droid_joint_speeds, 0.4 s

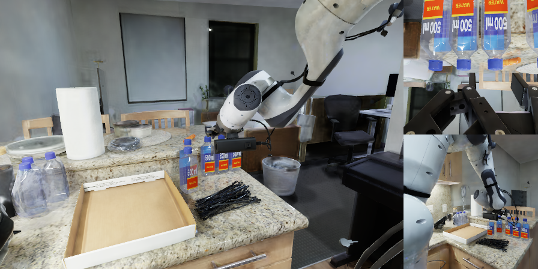R joints -16 19 17 -113 -123 159 129, 738 -3 215, 82 -25 -51, 28 96 -2, 47. Camera 10 431 438, 87 -43 -25, -44 -90 -1

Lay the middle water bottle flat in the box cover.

[0.02, 0.09, 0.03, 0.07, -0.11, -0.09, 0.12, 0.47]
